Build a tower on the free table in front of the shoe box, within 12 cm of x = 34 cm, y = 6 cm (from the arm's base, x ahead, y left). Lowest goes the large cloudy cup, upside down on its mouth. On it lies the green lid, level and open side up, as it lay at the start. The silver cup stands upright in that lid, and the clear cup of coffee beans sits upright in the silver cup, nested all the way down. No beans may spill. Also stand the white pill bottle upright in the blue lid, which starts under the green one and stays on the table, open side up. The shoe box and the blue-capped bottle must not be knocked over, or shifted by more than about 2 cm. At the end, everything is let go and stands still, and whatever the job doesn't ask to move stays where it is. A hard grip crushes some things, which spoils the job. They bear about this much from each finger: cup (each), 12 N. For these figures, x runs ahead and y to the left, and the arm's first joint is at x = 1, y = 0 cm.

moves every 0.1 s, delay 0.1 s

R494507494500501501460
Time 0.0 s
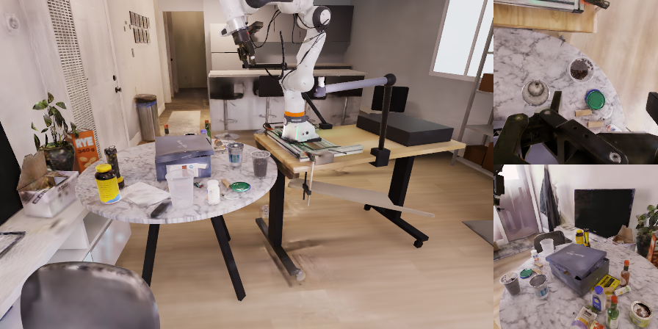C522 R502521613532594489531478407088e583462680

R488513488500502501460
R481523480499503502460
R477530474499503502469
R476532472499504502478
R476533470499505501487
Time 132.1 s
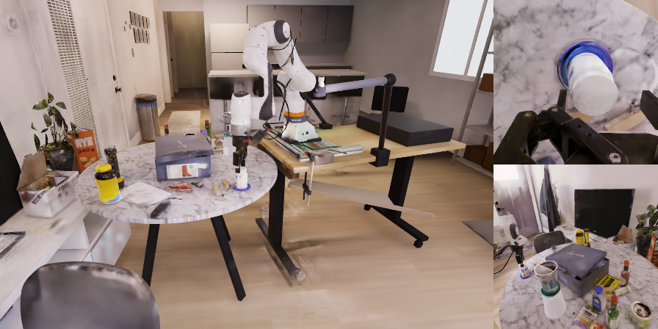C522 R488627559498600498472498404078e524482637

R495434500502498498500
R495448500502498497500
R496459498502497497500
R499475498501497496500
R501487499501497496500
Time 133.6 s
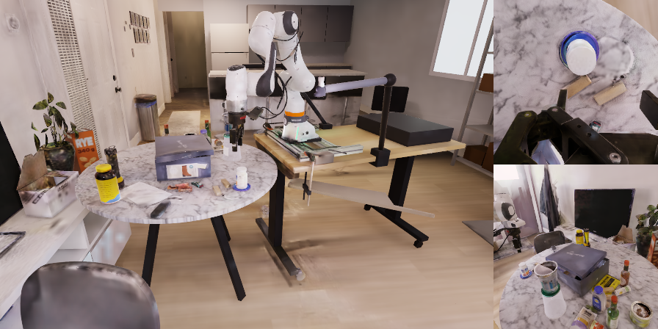C522 R485603557500600500475500403078e533473645

hold
hold
hold
hold
hold
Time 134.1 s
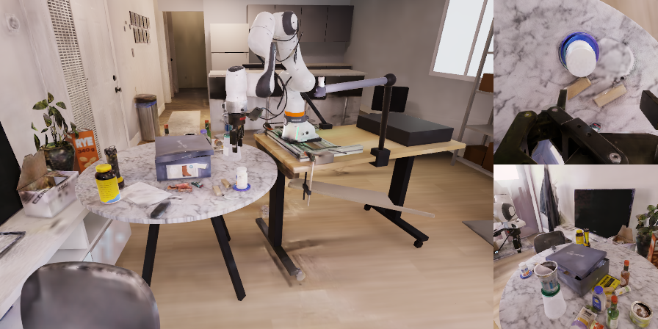C522 R485604557501600500475500403078e533473645

hold
hold
hold
hold
hold
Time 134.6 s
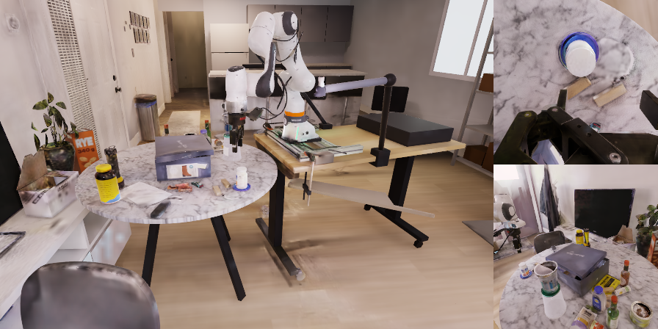C522 R485604557501600500475500403078e533473645

hold
hold
hold
hold
hold
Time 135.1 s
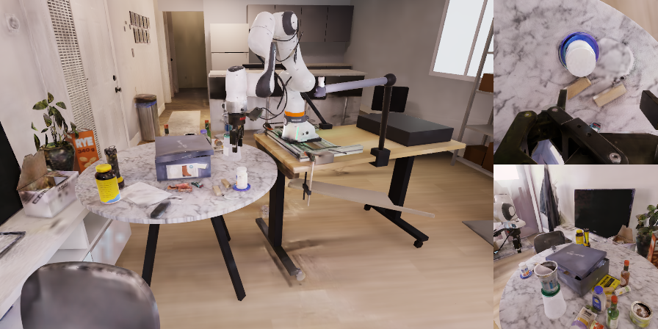C522 R485604557501600500475500403078e533473645

done
